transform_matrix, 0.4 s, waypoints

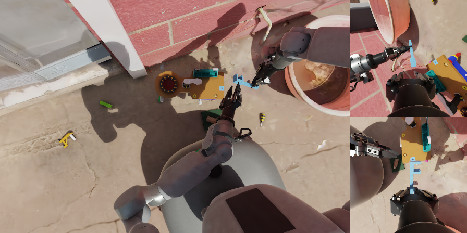R 386 -295 187, -22 24 -95, 88 -38 -30, 11. L 399 -192 266, 70 -58 -42, -5 55 -83, 36. Camera 312 99 1142, 5 -2 -100, -32 -95 0
right matrix: 0.427 0.877 -0.218 0.386 0.895 -0.377 0.239 -0.295 0.127 -0.297 -0.946 0.187; gripper: 0.011
left matrix: -0.712 -0.048 0.701 0.399 -0.603 0.552 -0.575 -0.192 -0.359 -0.832 -0.422 0.266; gripper: 0.036

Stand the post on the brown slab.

right matrix: 0.464 0.856 -0.230 0.397 0.875 -0.402 0.270 -0.274 0.139 -0.326 -0.935 0.201; gripper: 0.000
left matrix: -0.717 -0.078 0.693 0.396 -0.618 0.532 -0.579 -0.194 -0.323 -0.843 -0.429 0.254; gripper: 0.037
